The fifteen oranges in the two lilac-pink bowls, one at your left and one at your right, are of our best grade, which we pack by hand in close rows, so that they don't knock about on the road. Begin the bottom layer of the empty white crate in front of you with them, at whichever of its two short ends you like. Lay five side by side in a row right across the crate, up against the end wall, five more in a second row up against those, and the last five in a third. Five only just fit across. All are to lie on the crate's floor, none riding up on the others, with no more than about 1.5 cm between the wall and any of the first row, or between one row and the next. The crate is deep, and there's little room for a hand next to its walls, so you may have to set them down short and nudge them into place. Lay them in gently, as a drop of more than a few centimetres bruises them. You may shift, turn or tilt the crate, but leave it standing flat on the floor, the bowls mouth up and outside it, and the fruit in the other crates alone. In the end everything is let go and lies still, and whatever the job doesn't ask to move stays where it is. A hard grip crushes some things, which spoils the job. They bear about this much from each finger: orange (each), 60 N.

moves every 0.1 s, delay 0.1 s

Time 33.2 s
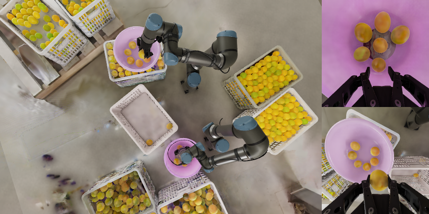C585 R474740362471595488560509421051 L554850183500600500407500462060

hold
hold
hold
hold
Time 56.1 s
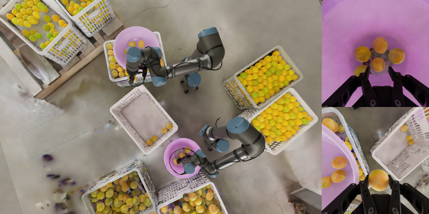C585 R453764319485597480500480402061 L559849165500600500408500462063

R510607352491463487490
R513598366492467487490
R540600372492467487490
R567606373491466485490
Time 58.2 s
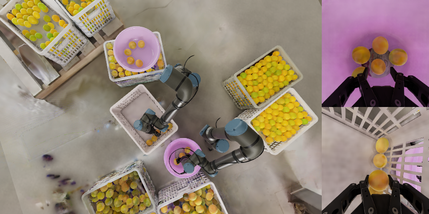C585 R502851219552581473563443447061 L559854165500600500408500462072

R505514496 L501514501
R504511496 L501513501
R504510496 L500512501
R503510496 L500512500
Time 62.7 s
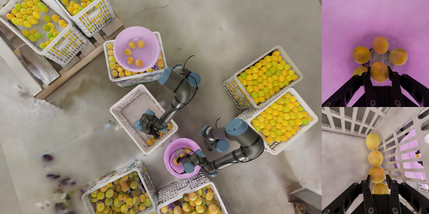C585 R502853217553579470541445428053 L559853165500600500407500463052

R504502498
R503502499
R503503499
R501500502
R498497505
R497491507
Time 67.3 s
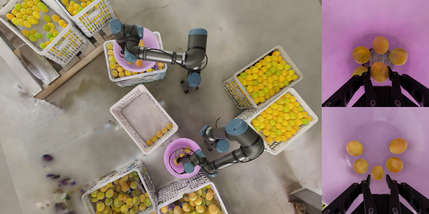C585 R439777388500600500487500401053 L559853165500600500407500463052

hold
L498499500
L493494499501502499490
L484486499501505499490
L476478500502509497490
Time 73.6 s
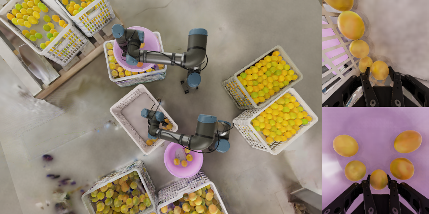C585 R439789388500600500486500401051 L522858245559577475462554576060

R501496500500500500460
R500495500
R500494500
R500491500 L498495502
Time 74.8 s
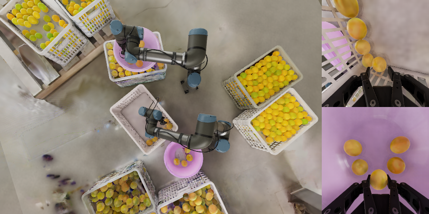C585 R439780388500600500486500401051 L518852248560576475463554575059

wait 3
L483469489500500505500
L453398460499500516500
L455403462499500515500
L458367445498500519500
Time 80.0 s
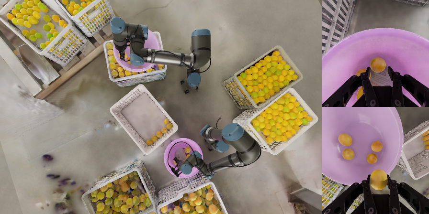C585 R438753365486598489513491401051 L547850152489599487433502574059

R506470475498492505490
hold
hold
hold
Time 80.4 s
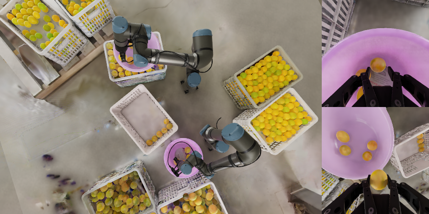C585 R440745358483597486521490403051 L547850152489599487433502574059

hold
R495506487499499500490
R484523453496497499490
R475548404491493498490
R477573357487489496490
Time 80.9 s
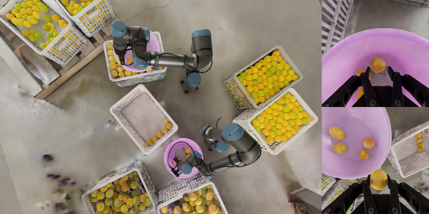C585 R437749348483597483523487404051 L547850152489599487433502574059

R488554395491492497490
R504561381491491495490
R524569365490490493490
R525563378490490493490
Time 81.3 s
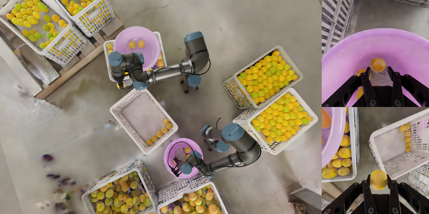C585 R434771305491595469533474409051 L547850152489599487433502574059

R540558391491491493490
R552556400492491492490
R549550411494492493490
R543536439496493494490
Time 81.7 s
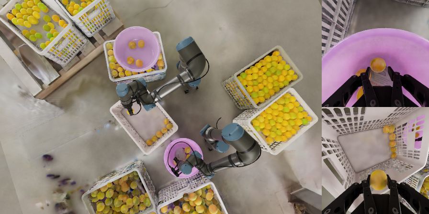C585 R450794262505591458541460418051 L547850152489599487433502574059

R529523463498496496490
R526520469498496496490
R506505492
hold
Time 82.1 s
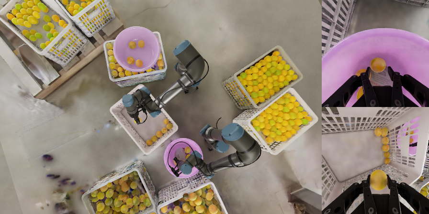C585 R460802249511589456543455421051 L547850152489599487433502574059

hold
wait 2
R499506494499499500490
R497522477497496501490
R497545454495492501490
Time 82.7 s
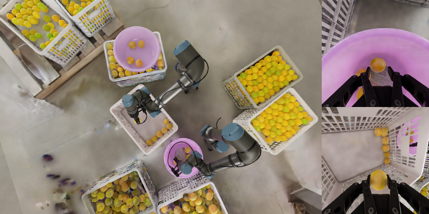C585 R460803247512589455543455422051 L547850152489599487433502574059

R502567434493488501490
R509581426492486500490
R517586428491486500490
R523582438492486500490
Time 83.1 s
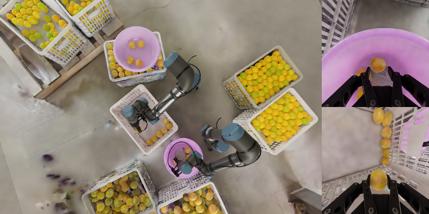C585 R461827225517584449554449433051 L547850152489599487433502574059

R524568453493489500490
R518546471496492500490
R510522487498497500490
R504506497
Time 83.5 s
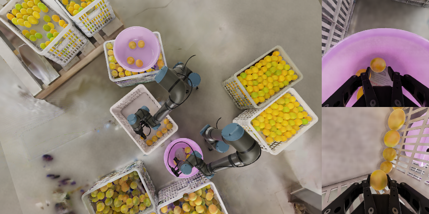C585 R468849210524580446562444445051 L547850152489599487433502574059

hold
hold
hold
hold
L500505499499500500519
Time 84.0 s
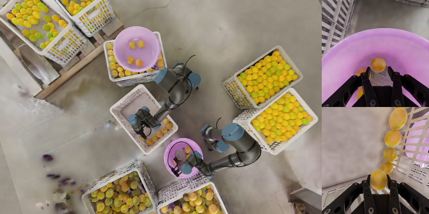C585 R468849209524580445562444445051 L547850152489599487433502574059

L500510498499500500519
L500514498500500500518
L500515499500501500506
R501505497 L500514499
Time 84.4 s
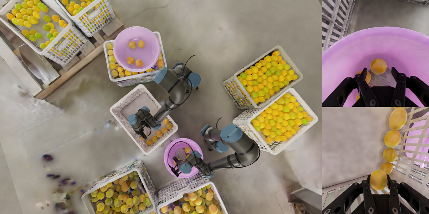C585 R468849209524580445562444445051 L547853151489598486433503574078

R503510494 L500513499
R504513494 L499510499
R504514494 L499511499
R504515494 L499513499
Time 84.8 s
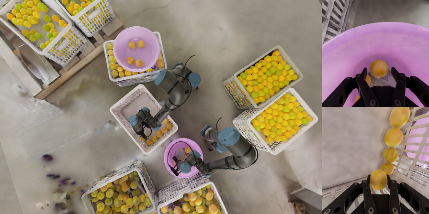C585 R469852207524580445562444445051 L546857150488598486433503574078

R503512495 L500511500
R502511496 L500509500
R502510497 L500508500
R502511496 L500509500
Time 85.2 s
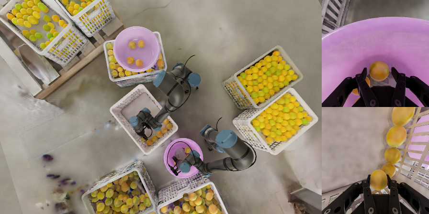C585 R470855206524580445562444445051 L546860150488598486433503574078

R502508497 L500507500
R501506499 L501505500
R501504499 L501503501
R500503500500499499514 L501501501501500500460
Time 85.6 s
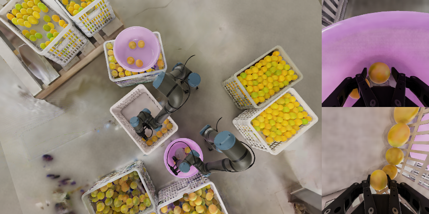C585 R471858205524580445562444445051 L546862150489598486433503574078

R500503500500499499507 L501500501501500500460
R500502500500500499507 L500499501500500500460
L500498500500500500460
L500498500500499500460
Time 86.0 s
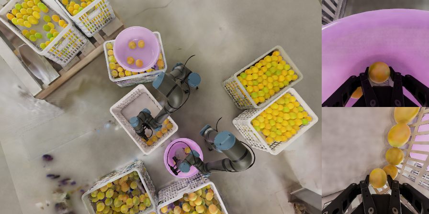C585 R471858204524580445562444446058 L546862150489598486433503574063

L501497500500500500460
L500496500500500500460
L500495500
R498495503 L500493502
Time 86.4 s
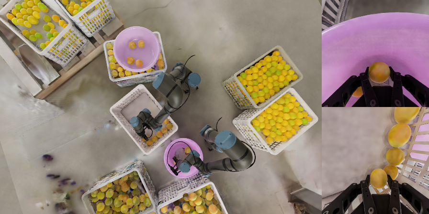C585 R471858205525580445562444445057 L546861150489598486433503574062

R497490506 L501489502
R495486508 L501486502
R495485508 L501486502
R495486508 L501487502
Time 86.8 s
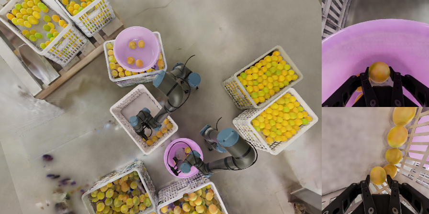C585 R470856206525580445562444445057 L546858150489598486433503574062

R495485508 L502487503
R497490505 L501491502
R498494502 L500495501
R500498500
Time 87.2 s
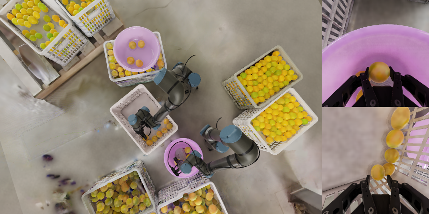C585 R469852209525580445562444445057 L547854151489598486433503574062

R500498500
hold
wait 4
R497492506501501501500
R488470523502503502500
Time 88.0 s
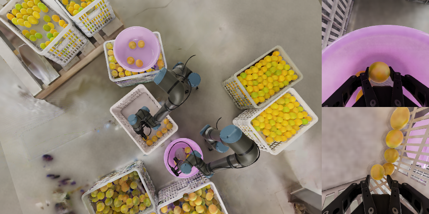C585 R469851209525580445562444445057 L547853151489598487433502574062

R479442549504506503500
R476419574506509504500
R482408592507512504500
R492408601508512504500
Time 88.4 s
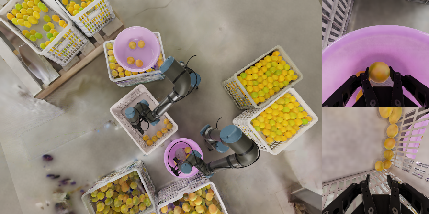C585 R462830227517584448559449438057 L547853151489598487433502574062

R502418600507511503500
R510437584506509503500
R510461557504506502500
R506483526502503501500
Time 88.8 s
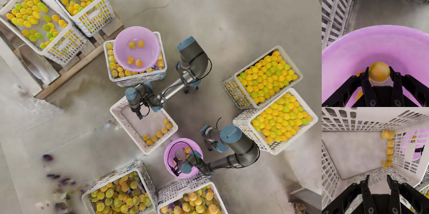C585 R462803260507588453552457426057 L547853151489598487433502574062

R501496507
hold
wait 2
R493493510501500502500
R477473538502501506500
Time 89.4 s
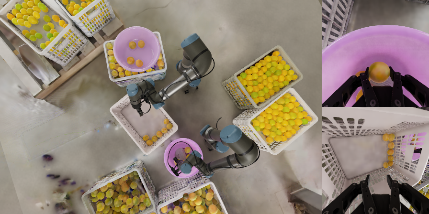C585 R463800265506589454551458425057 L547853151489598487433502574062

R461444580505503511500
R456418621507504515500
R473441589506503511500
R486435602508503512500
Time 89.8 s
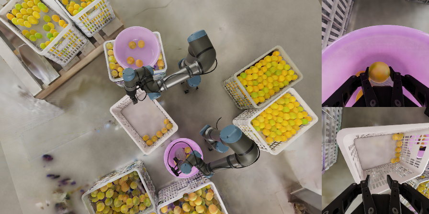C585 R451780293493591460553469421057 L547853151489598487433502574062

R502429614510503511500
R502434603509503510500
R516444590509502508500
R524452578509502506500
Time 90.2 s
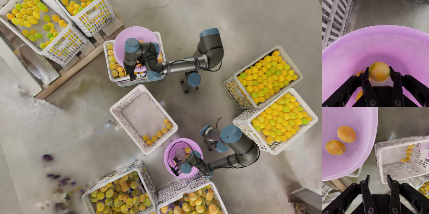C585 R450758329480593470554485417057 L547853151489598487433502574062

R527449580509502506500
R515477536504501502500
R504495508
hold
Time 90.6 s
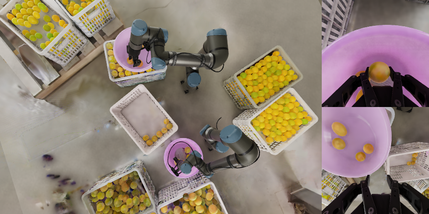C585 R457745350474594478553494415057 L547853151489598487433502574062

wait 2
R485533521504500496500
R465596564510499489500
R468589561509499489500
R479584559507498490500
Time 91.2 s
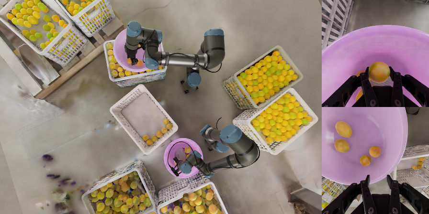C585 R450763361481597484553496415057 L547853151489598487433502574062

R494533524503499496500
R496528519502500497500
hold
hold
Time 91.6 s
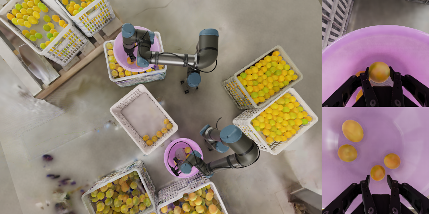C585 R446777372487598488553497415057 L547853151489598487433502574062

hold
hold
L497496501
L487485504
L474466510
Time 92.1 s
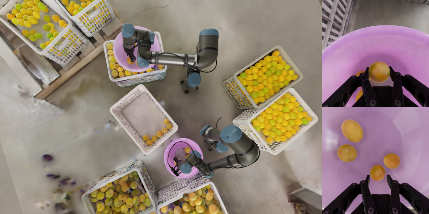C585 R446777372487598488553497415057 L547853151489598487433502574062

L462447519500500501490
L457430529501500502490
L458418540501500503490
L465409550
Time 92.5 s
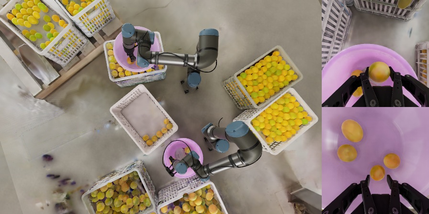C585 R446777372487598488553497415057 L533833159487598487433501574062

L475407557501501502490
L486410558501501502490
L496420554
L503437545501500502490
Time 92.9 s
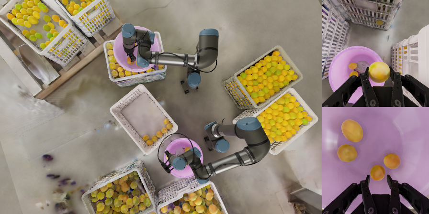C585 R446777372487598488553497415057 L525801179485598489434498575062

L505460529
L503482513
L500495503
hold
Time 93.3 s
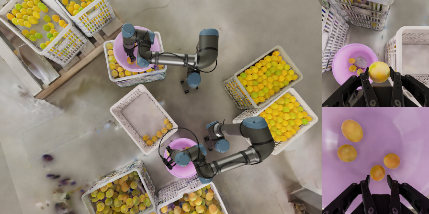C585 R446777372487598488553497415057 L526787188483598490434497575062

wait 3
L497500504500500498490
L488498515502498494490
L477497531502497488490
L468498547502495482490
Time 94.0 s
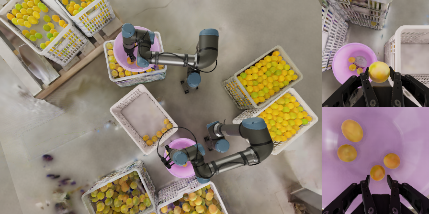C585 R446777372487598488553497415057 L523786191488599490433499574062

L465501560499496479490
L467504567496495478490
L473507568493497480490
L481509558492497484490
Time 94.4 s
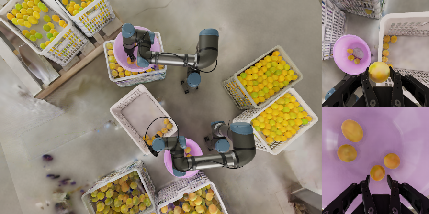C585 R446777372487598488553497415057 L511786212514598489431518570062

L489508540494499490490
L496504518497499496490
L499501505
hold
